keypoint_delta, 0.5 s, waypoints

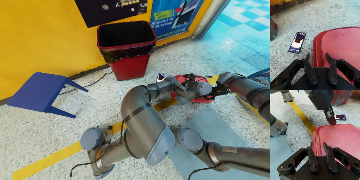R 569 632 257, -64 76 6, 15 5 99, 42. L 427 657 375, 4 82 57, 99 2 -10, 64. Camera 764, 0 90 43, 100 0 0

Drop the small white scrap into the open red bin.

R506492499500499497501499506 L362488486501510490487513479
